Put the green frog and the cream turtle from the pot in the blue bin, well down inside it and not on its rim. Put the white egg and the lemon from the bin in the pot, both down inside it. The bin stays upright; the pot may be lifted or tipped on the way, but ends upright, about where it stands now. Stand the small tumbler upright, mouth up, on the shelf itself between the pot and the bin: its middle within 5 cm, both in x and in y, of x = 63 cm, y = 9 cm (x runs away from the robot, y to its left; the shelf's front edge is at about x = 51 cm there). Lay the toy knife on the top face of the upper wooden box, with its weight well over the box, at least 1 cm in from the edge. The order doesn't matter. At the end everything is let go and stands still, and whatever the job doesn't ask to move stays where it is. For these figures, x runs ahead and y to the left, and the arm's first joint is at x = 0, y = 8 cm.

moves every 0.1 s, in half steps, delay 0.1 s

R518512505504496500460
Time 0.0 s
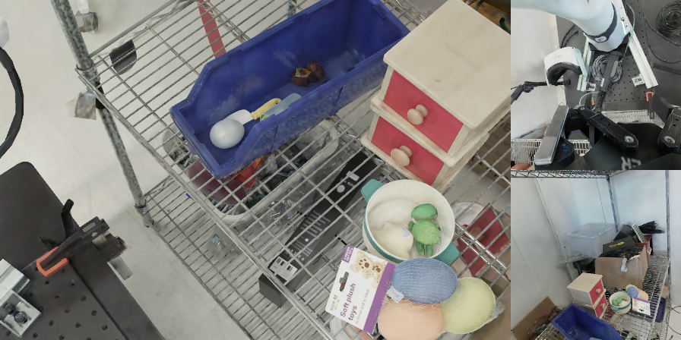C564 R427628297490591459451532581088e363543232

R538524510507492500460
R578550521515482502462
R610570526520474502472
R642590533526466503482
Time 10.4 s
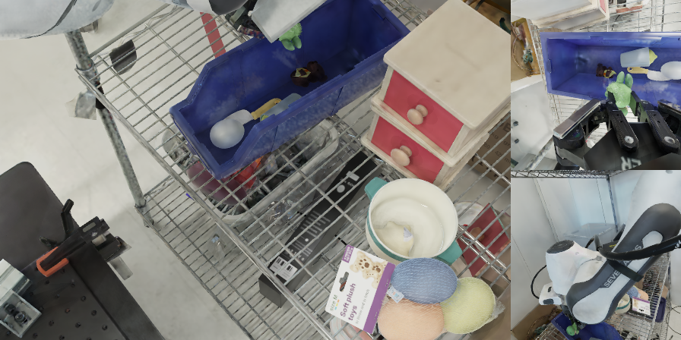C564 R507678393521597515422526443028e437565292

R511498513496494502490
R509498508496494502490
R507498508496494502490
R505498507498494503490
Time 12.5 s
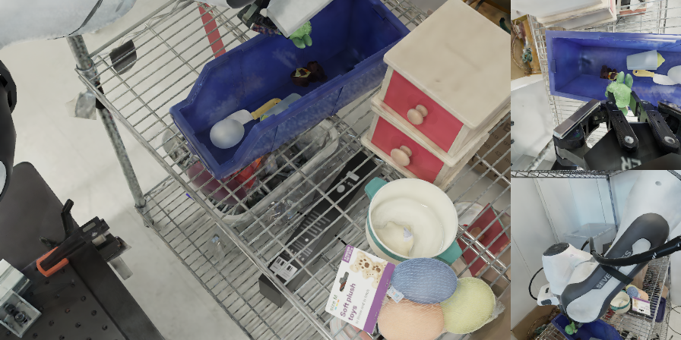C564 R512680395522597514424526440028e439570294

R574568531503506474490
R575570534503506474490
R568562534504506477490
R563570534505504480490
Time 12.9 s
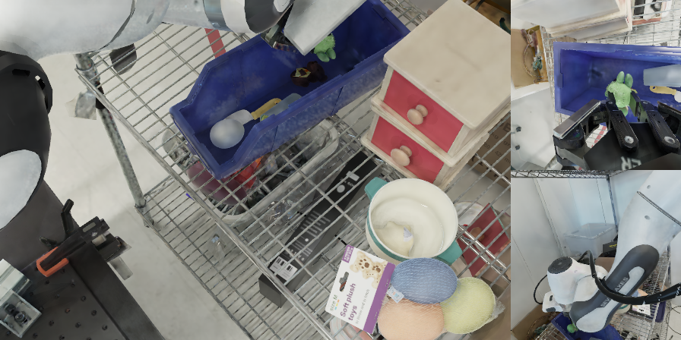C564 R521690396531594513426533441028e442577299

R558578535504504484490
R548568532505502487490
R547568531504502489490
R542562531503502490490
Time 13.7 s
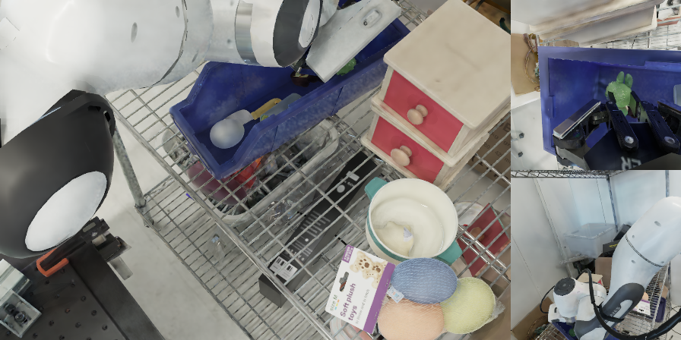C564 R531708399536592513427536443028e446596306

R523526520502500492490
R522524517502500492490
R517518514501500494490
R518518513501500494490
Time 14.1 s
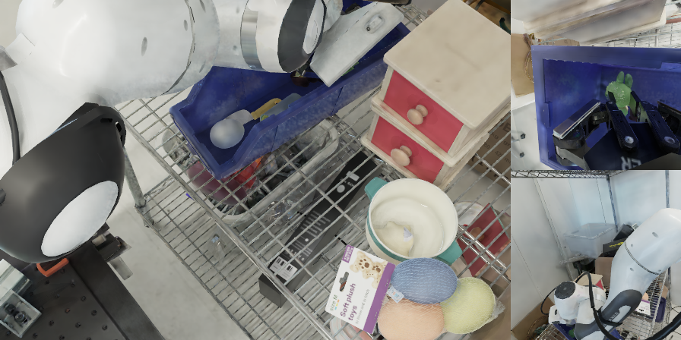C564 R533712401536592514427537443028e447601306

R516518512501498494490
R516520512500498493490
R516518509500498493490
R514514508499498495490
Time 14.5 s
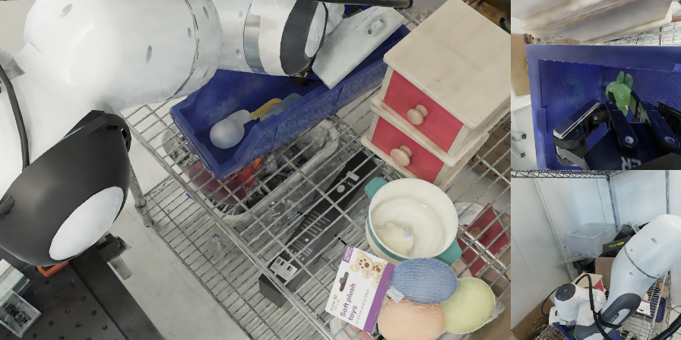C564 R534714401537592514427538444028e448604307

R512508507499498495490
R509504508
R508504507
R506504506
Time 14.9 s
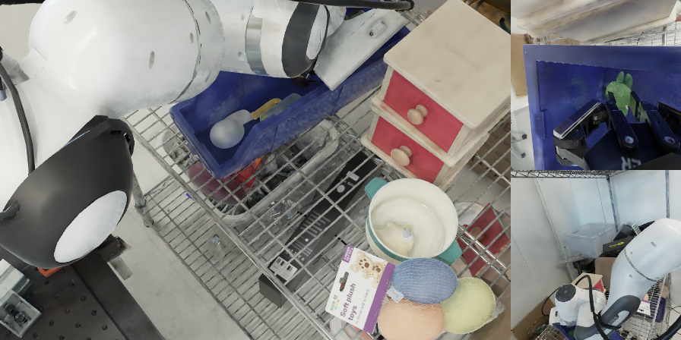C564 R535715402537592514427538444028e448606307

R504504505
R502504504
hold
hold
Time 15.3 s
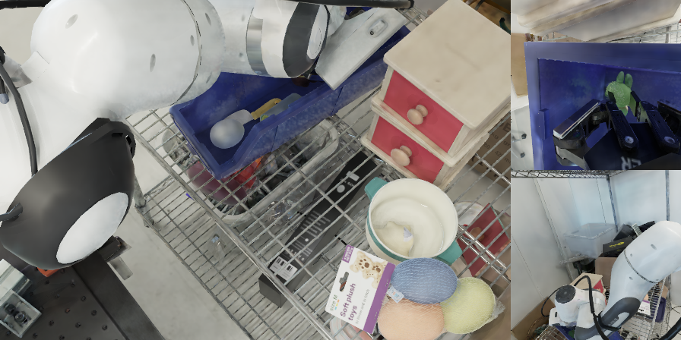C564 R536715402538591514428539443028e448607307

hold
hold
hold
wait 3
R499498497502502501521
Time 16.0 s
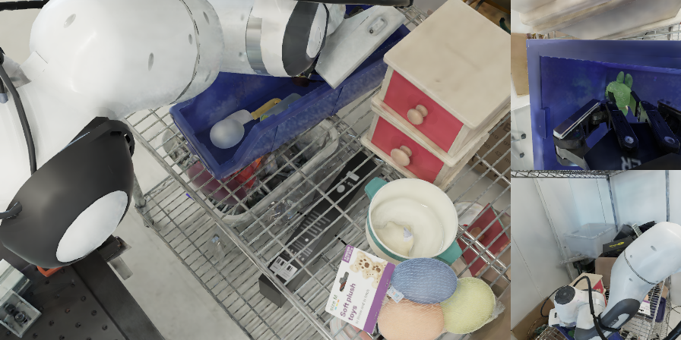C564 R536715403539591514428539442028e448608308

R499498497502502501521
R499498497500502500521
R499498497500500500513
hold
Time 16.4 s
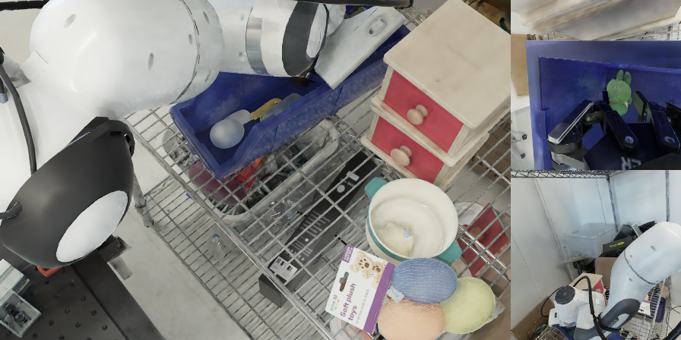C564 R536715403539591514428540443046e448608308

hold
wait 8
R490482497
R483464493
R473438491
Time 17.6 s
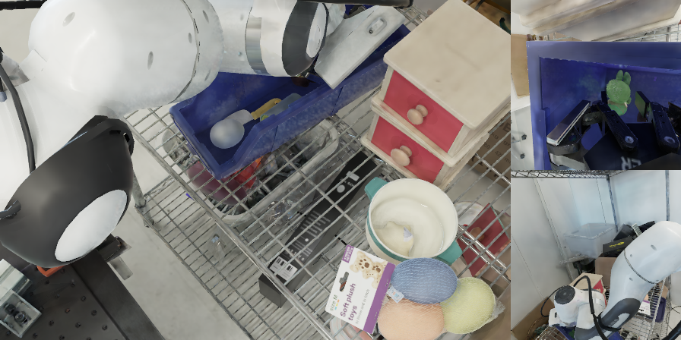C564 R536715402539591514428539443048e447606307

R463418488
R446388481
R432368475
R424362447499514513500
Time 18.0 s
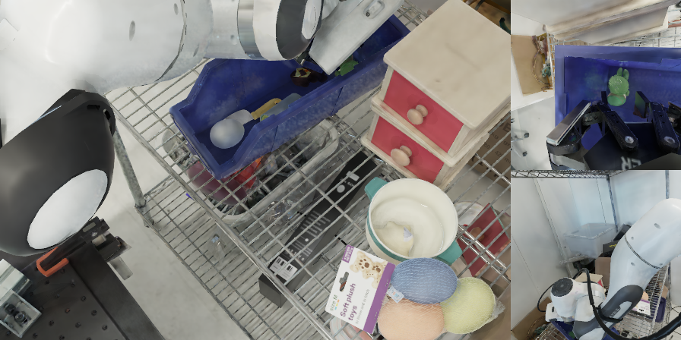C564 R533703401540591514429540443048e445594305

R423366421498524524500
R436398387495542541500
R449428367495552553500
R469458358498560556500
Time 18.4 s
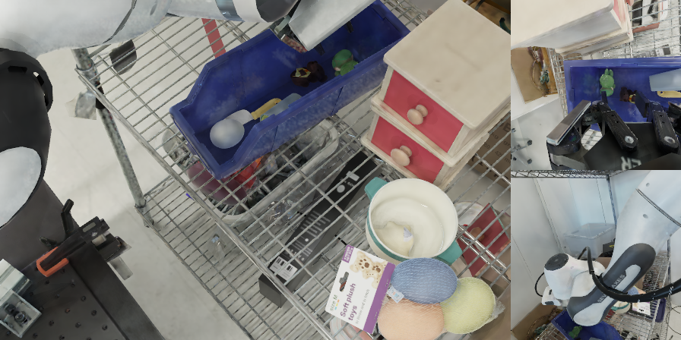C564 R525684391532595507418531453048e441576298

R483478361500566556500
R498496370503572548500
R508504380504576541500
R523514391505578531500
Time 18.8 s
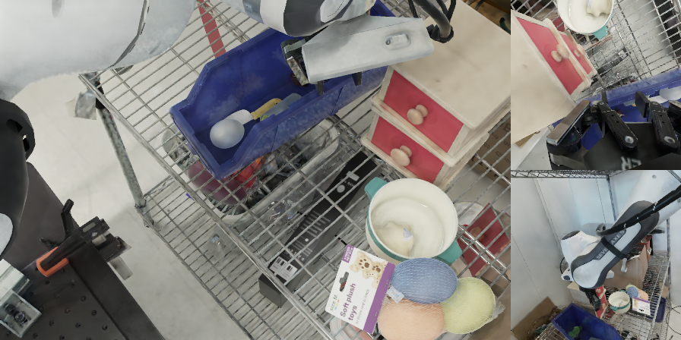C564 R525680367508600498402508484048e443568288

R536520396505582524500
R554532402505584512500
R567538407504586505500
R569542424505578499500
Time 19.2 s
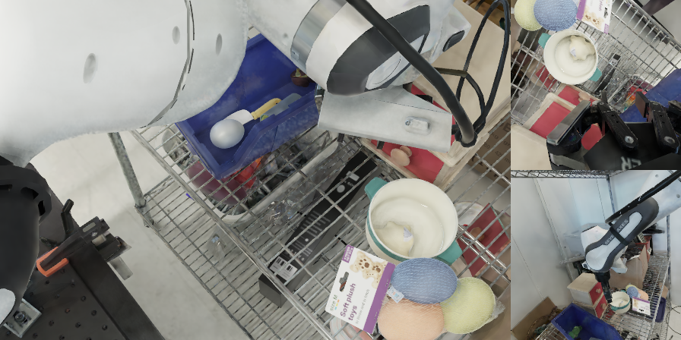C564 R532683347498600497404498526048e447568282

R571544439506572494500
R556540467506554494500
R544534488506540497500
R527522509506522497500
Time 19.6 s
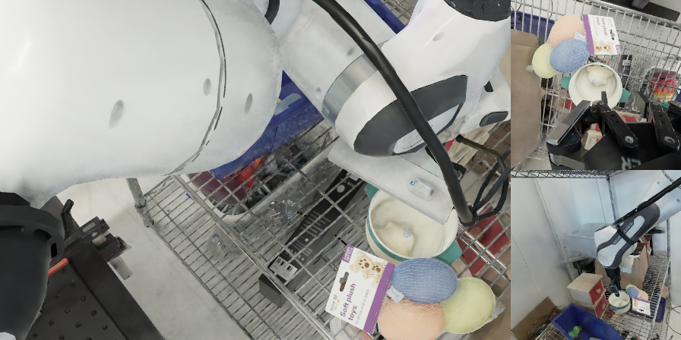C564 R541688333499600497418501557048e449569280

R519514523507512500500
R516510528507506500500
R515508527507504500500
R515508527507502500500
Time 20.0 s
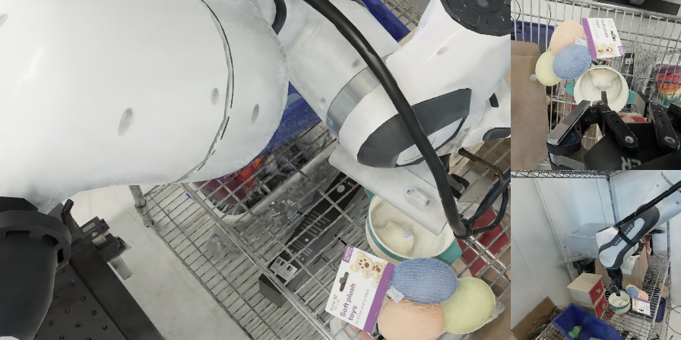C564 R542689332499600497422501563048e450569280

R515508527507502500500
R516508525
R513508521
R510506515
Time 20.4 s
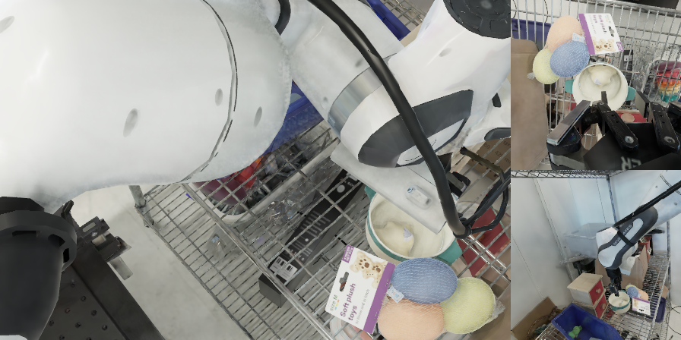C564 R543690334499600499423500564048e451570280

R504504509
hold
hold
R498496496
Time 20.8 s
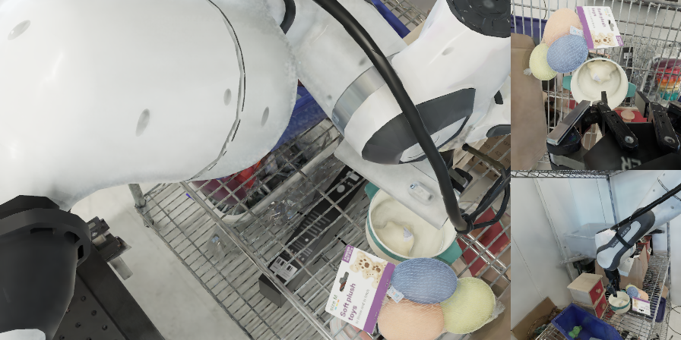C564 R544691336500600500423500564048e452572281

R498496496
R498496496
R498496496
R498496496
R498496496
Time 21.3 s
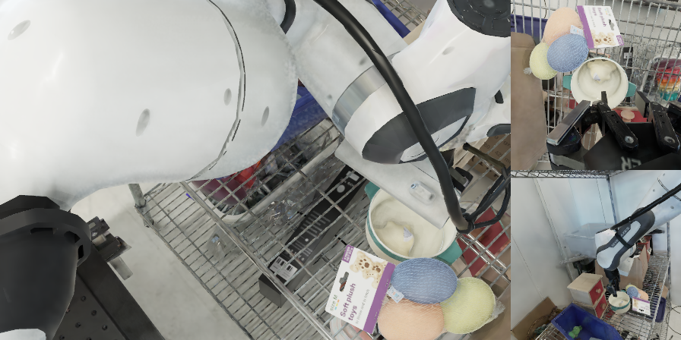C564 R544691336500600500423500564048e452572281

R498496496
R498496496
R498496496
R498496496
R498498496
R495498497
R495500497
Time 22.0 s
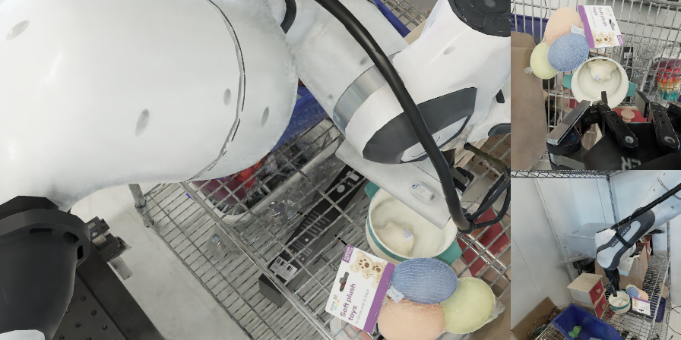C564 R545690336500600500423500564048e452572281

R495500497
R495500497
R495522497506500513460
R497542498515500527460
R503574499525502544460
R517600503531502555464
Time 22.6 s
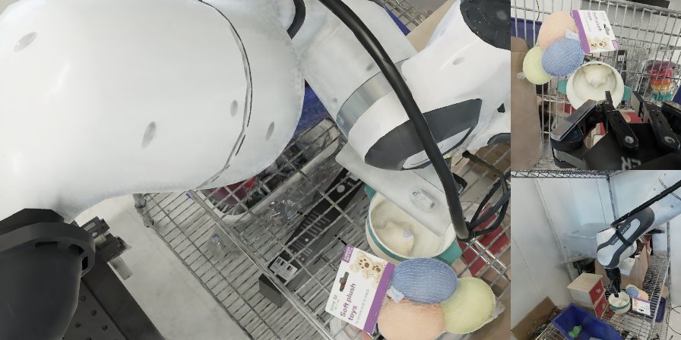C564 R541692335492600504423491563031e454574279

R525616509529502546474
R528624516522502533483
R522618522512502519493
R514604529507502508500
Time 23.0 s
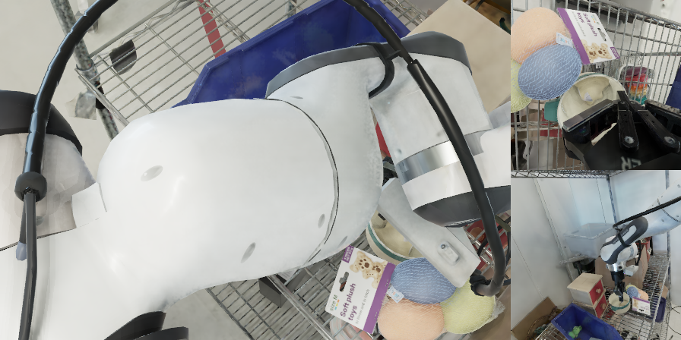C564 R541706332469594516429466561000e464588275

R512582528
R515566522
R519544515
R521532512
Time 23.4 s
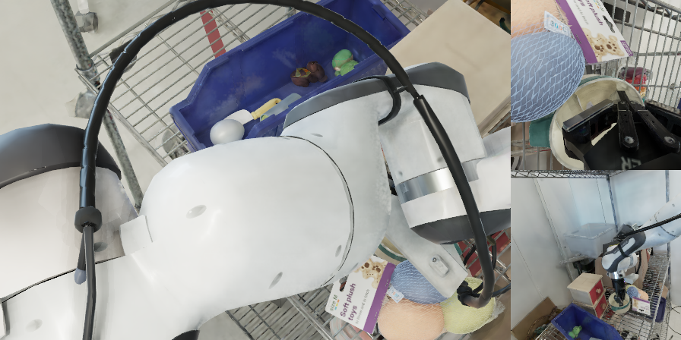C564 R540716335466592518430462561000e467598275

R530524508496504486500
R538524506492508474500
R548524500486514460500
R547524490481518452500
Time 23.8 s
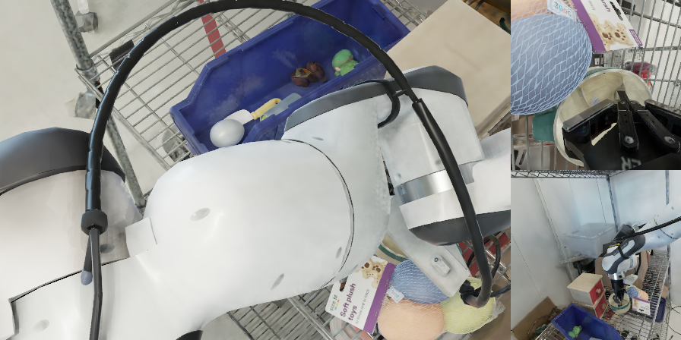C564 R544718336472594520429466562000e467599276

R537514480478520453500
R530504476478518458500
R509480475482514471500
R496460479487510483500
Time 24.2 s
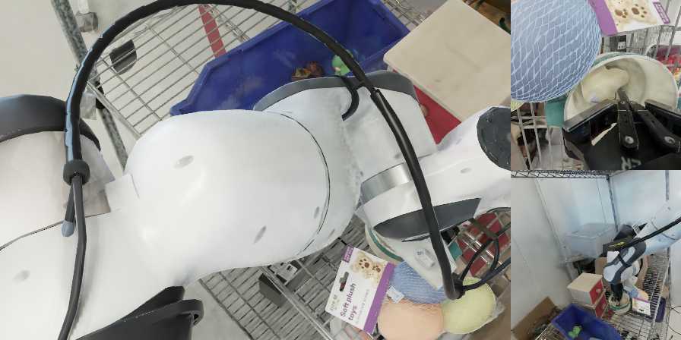C564 R551721336494599515429485568000e464594280

R491430479490508490500
R494408478491506492500
R496416479492504493500
R493432480493504496500
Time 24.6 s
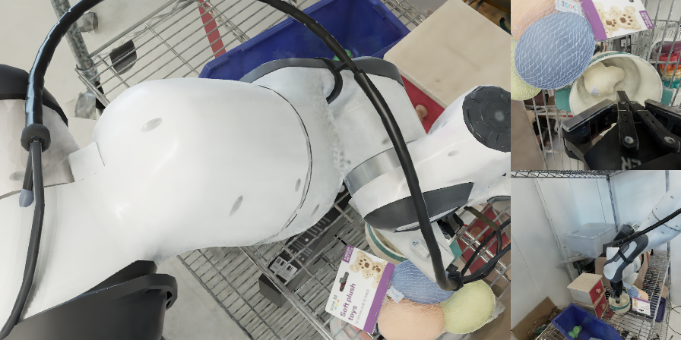C564 R551712335499599514429489570000e461586280

R488462481492504498500
R489488482491504500500
R490502485491504500500
R494508487491504500500
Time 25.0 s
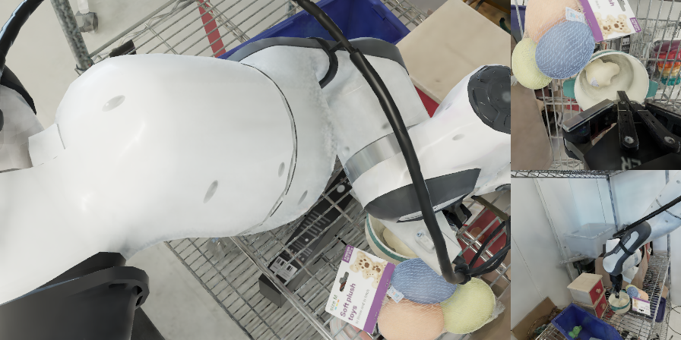C564 R550704334500599514429490570000e458580279

R497506489491504500500
R500504491492504498500
R501502494494504499500
hold
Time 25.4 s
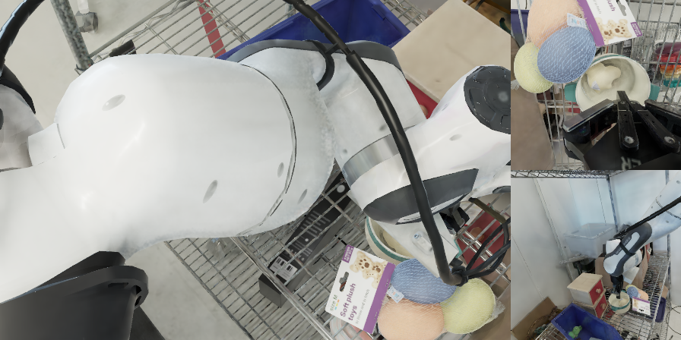C564 R550705333500599512430492571000e458580279

hold
hold
hold
hold
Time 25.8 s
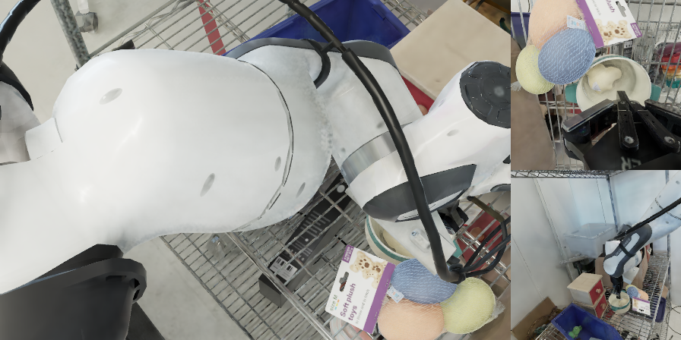C564 R550705333500599510430493571000e458580279

hold
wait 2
R506504497493504496540
R511508493483508493540
R518514489471512486540
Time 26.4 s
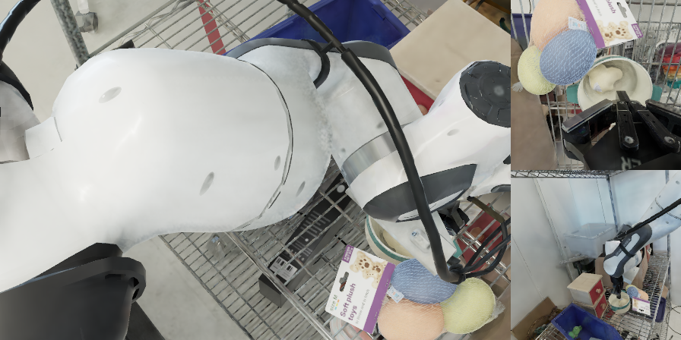C564 R550705332501600508431495572007e457580280

R521518491463516481540
R524532495466514483535
R527548497471512486526
R529560498483508490517
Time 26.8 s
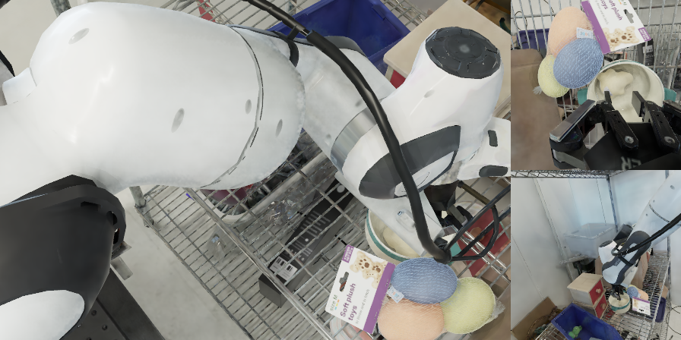C564 R551706329509599491437512576043e454581287

R531564495491504495509
R527554497
R524538502
R521524507
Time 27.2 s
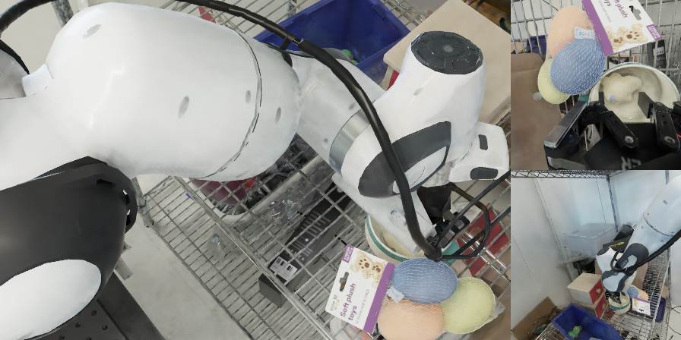C564 R552712328510598485439519577056e455586291

R517524510
R515528511
R511530509
R510532506
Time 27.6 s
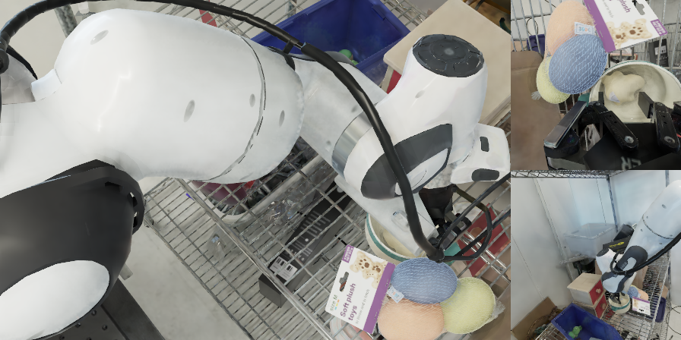C564 R553714328511598484439519577056e455588291

R510532506
R512528507
R512530507
R511530509
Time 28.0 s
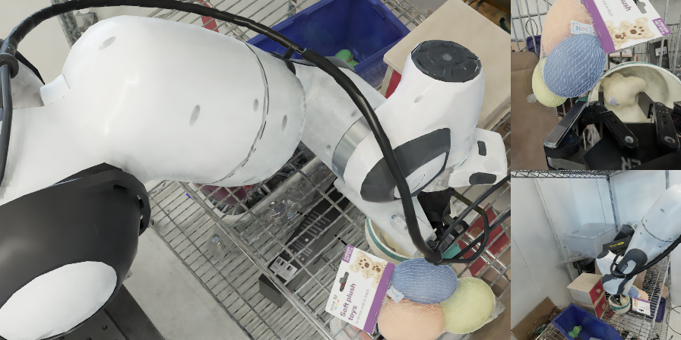C564 R553716328510598484439519577056e456590292

R511526509
R511522509
R511518509
R511516509
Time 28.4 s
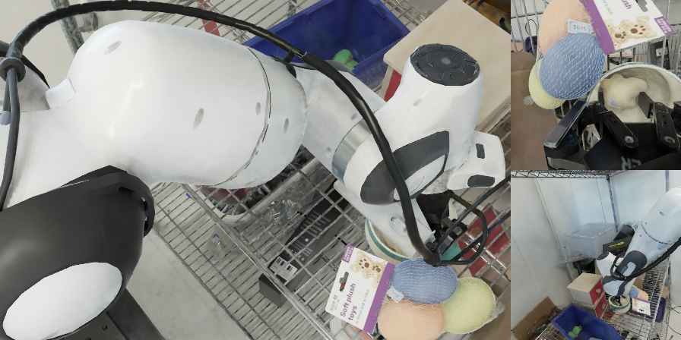C564 R553718328510598484439519577056e456591292

R509514508
R506510506
R501506505
hold
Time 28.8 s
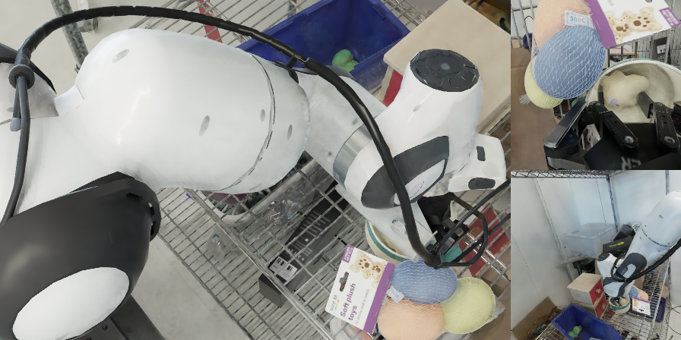C564 R555720328511598485439519577056e457593292

hold
hold
hold
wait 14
R498498499500500500475
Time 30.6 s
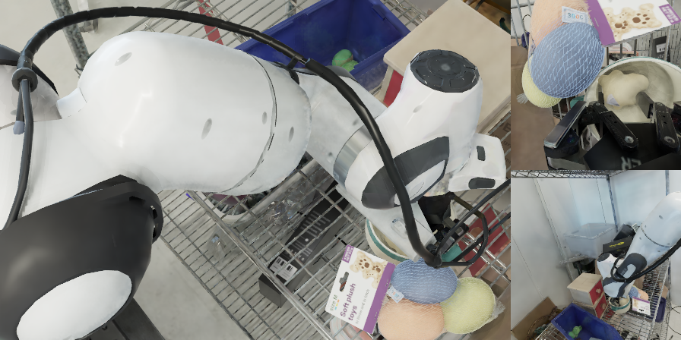C564 R555720329511598485439519577056e457593292

R498498499500500500475
R498498499500500500477
R498498499500500500485
R498498499500500500485
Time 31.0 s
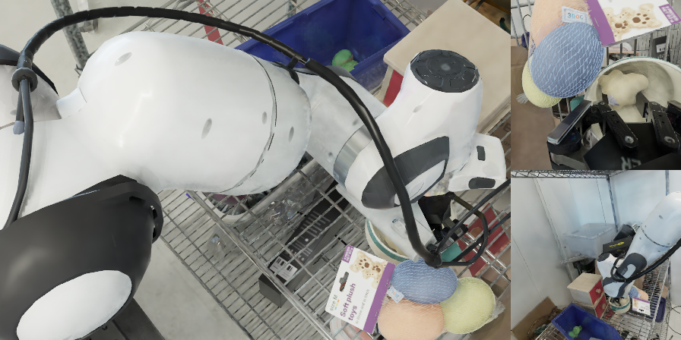C564 R555720329511598485439519577046e457593292

R498498499500500500485
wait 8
R499486502
R499470502
R495442504
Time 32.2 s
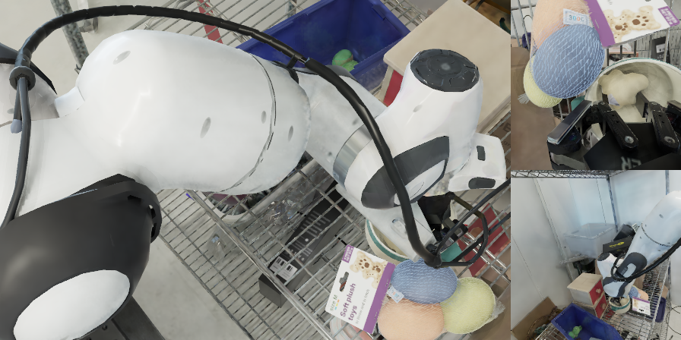C564 R555719329511598485439519577046e457592291

R493418505
R485394505497498501490
R478378506
R458376522495480501490
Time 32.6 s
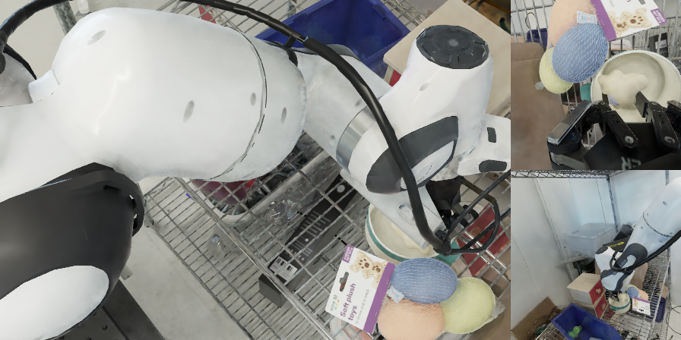C564 R556708330513598486439519577046e454586290

R439382534492462498490
R418404550490444497490
R405422557489432496490
R404436563491426492490
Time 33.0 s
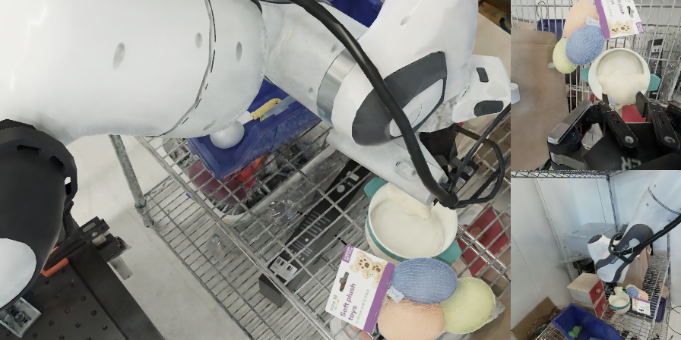C564 R550691337519597486427523564046e447573289

R409444563491424492490
R416450567492422491490
R423454571492422491490
R432460583492422491490
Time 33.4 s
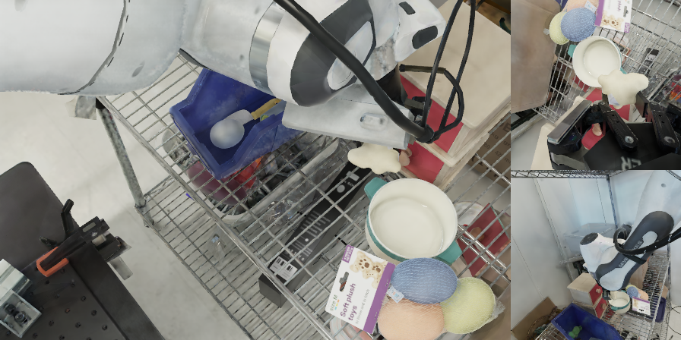C564 R536682349528595490410530532046e438564289

R438466592492422491490
R447476605492422491490
R455484615492424491490
R465496630490424490490
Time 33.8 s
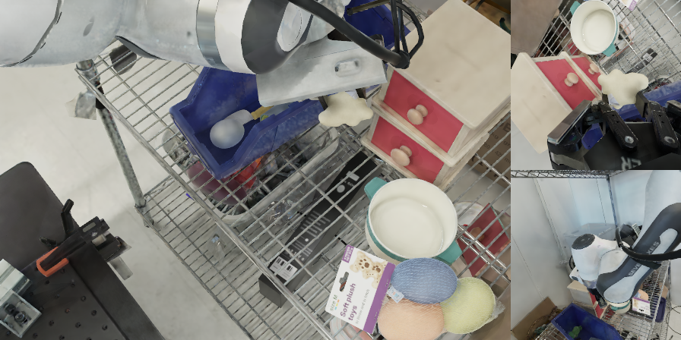C564 R525678364535594499407535494045e433560289

R474506642490424490490
R495530647491428488490
R512554648493434489490
R539586621495450493490
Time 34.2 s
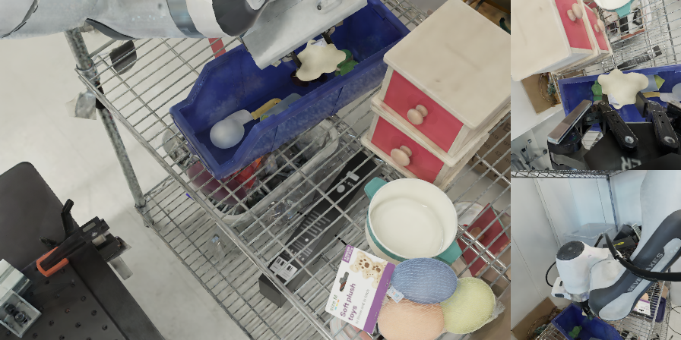C564 R517677383538592508417538459045e432562293

R559610598497464494490
R575622570499480495490
R581626556500488496490
R583622545502494497490
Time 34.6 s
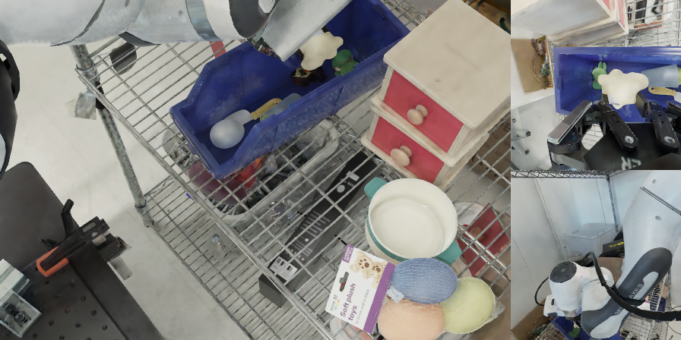C564 R519690394538592513426538445045e438574300

R583614540502496497490
R576596536502496497490
R568582534502496497490
R557564530502496497490
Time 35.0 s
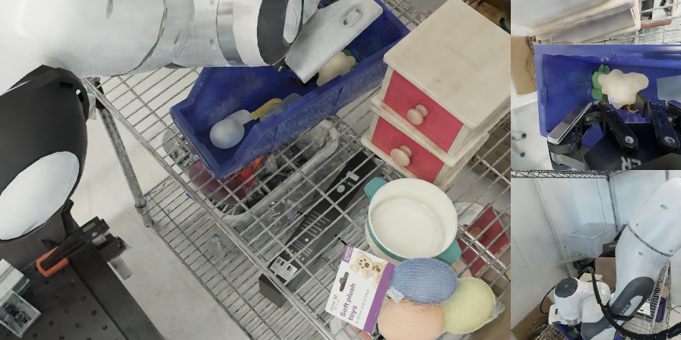C564 R526705397538592513426538444045e444588304

R549552528
R540536523
R531524518
R527518513
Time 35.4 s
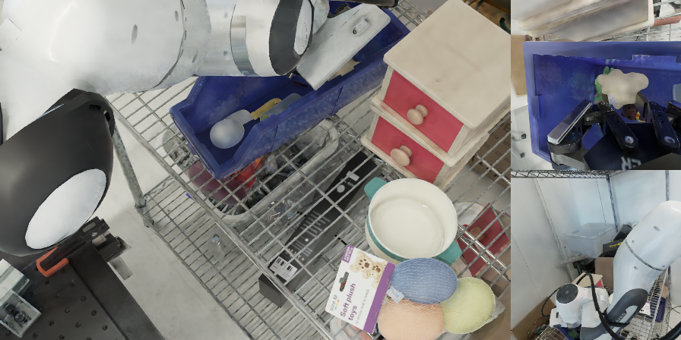C564 R530711399538591513427539443045e446596306

R523514508
R521512507
R519514506
R518512505
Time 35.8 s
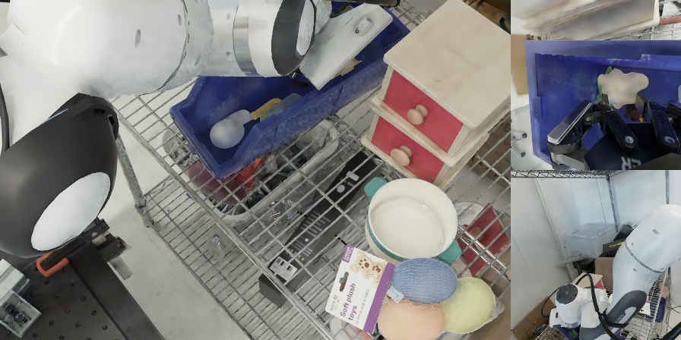C564 R531712400539591514428539443045e446598306

R513508505
R509500505
R502496504
R499494502
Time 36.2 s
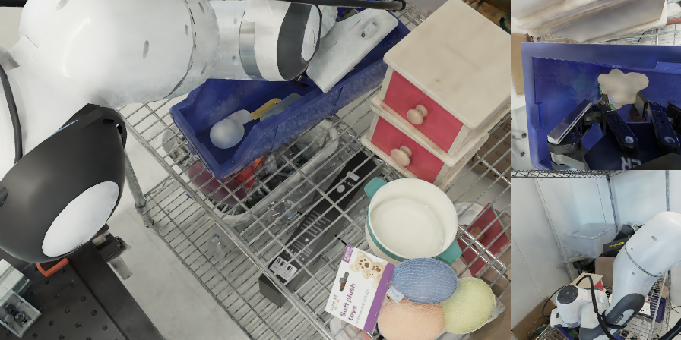C564 R533714400539591514428540443045e447601307

R497496501
R494498499
R494500499
R494500499
